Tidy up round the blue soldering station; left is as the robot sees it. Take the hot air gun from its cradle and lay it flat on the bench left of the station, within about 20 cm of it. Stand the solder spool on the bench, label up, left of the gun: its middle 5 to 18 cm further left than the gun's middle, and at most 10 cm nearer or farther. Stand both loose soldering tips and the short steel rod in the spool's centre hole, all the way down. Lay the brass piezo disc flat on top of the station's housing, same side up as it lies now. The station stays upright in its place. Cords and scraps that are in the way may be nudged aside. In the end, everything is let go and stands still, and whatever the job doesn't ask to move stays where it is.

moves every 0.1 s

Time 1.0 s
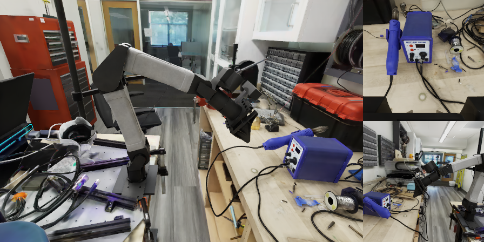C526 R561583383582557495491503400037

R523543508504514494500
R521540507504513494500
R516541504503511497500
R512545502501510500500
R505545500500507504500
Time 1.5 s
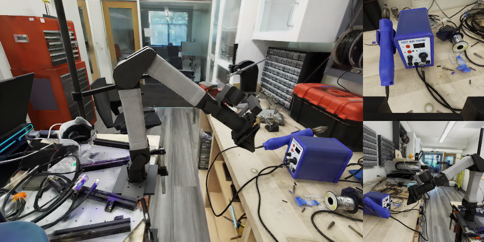C526 R569595386585552488481508402037

R499544499499505507500
R494534498499504506500
R493526498499503505500
R491522498499502505500
R491522498498502505500
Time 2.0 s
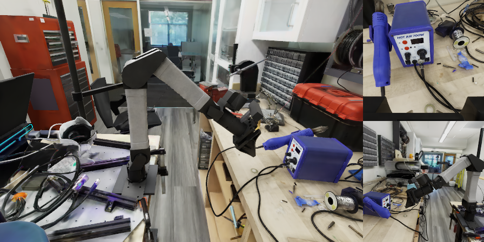C526 R571599386584553486479508403037

R490523498498502506500
R490523498498502506500
R490521498499501505500
R493515498499501504500
R497506499
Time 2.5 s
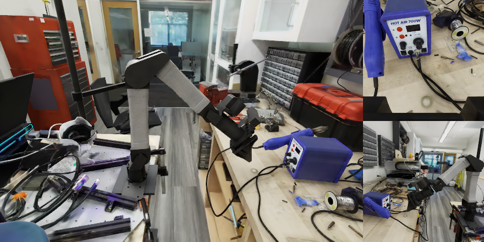C526 R568605386581556484477505403037

hold
R501498501
R501498501
R501498501
hold
R501498500
R501498500
R501498500
R501498500
R501498500
hold
R501498500
R501498500
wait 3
R507507499500501502500
R513514497499502503500
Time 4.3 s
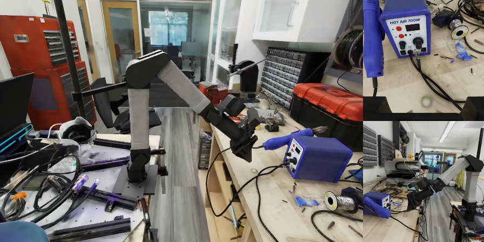C526 R569606386580557484477505403037

R513514497499502504500
R512516495499502504500
R511512494500502503500
R512511493500502502500
R510511493500502502500
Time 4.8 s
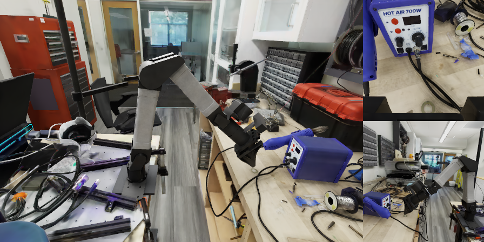C526 R573611386578560482476503403037

R507508495
R507507497500501501500
R507506497500501501500
R507508497
R506509496500501502500
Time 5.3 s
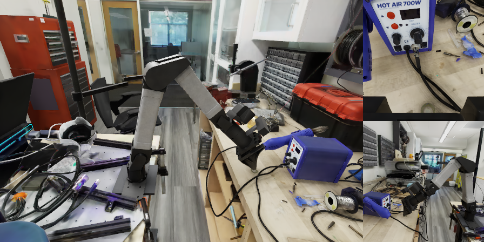C526 R574615385576562481475502403037

R505508496
R506505496
R504503496
R504502497
R503502497
R503502497
R503502497
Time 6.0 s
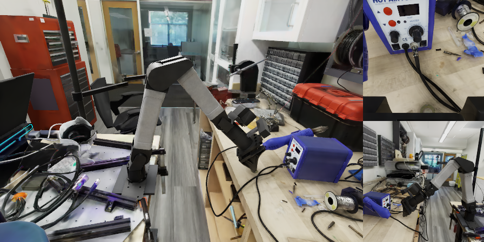C526 R575616385575563481474501403037

R503501497
R502500499
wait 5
R501500500
R502500498
R502500498
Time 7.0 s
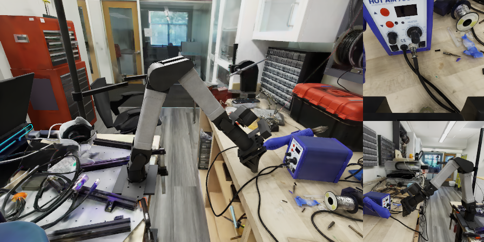C526 R575616384575563481474502403037

R501500498
R500503498499501501500
R499505498
R498507498499501502500
R497508498
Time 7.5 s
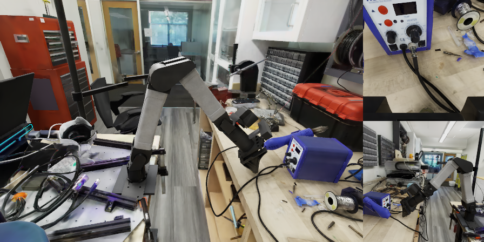C526 R576617384575564481474501403037

R498506498
R498504498
R498503498
R497503498
R497503498
R497503498
R497503498
R497503498
R497503498
R497503498
R497503498
R497503498
R497503498
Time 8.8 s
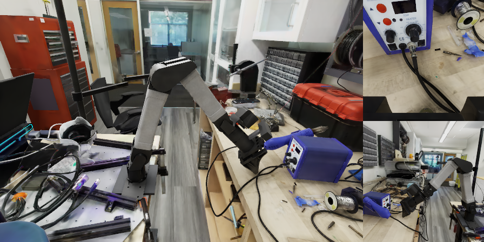C526 R576618384575564480474501404037

R497503499
R497503499
R497503499
R497503499
R497502500
R497502500500500502462
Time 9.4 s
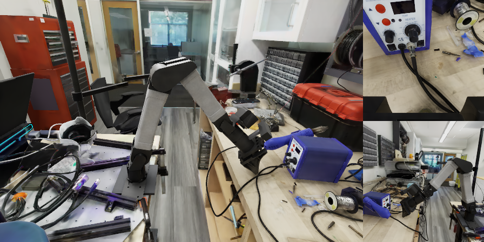C526 R576618384575563480473501404031

R497503500500500502462
R497503500500500502477
R497502500500499502479
R497502500500499502479
R497503500500499502479
R497502500
R498502500
R497502500
R498502500
R498502500
R498502500
R498502501
R498502500
R498502500
R498502500
R498490500500500499490
R498478500501500496490
R503457500502499492490
